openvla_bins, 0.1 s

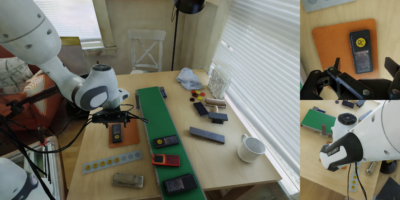R -173 139 754, 1 75 67, -100 3 -3, 88. Camera 679, -2 -74 -68

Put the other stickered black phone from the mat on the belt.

126 132 132 128 123 124 255
